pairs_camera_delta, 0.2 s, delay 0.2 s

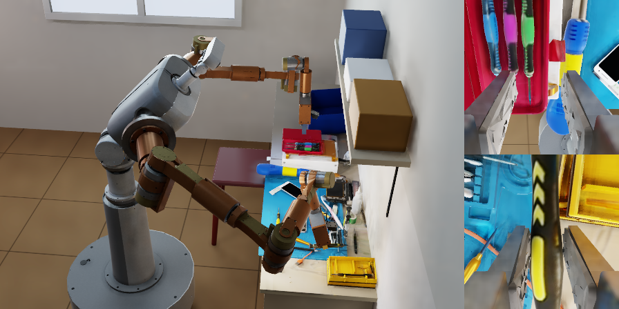R 303 292 1776, 30 78 55, 4 56 -83, 15. L 285 -101 2138, 5 83 56, -11 56 -82, 22. Base. Camera 1325, 0 -83 -56

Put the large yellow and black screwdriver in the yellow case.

R: position x=+66 y=+41 z=-73 rotation rx=-0.3 ry=+6.3 rz=+1.6 grip=-15 | L: position x=+0 y=+0 z=+0 grip=-1 | base forward=+0 left=+0 turn_left=+0.0
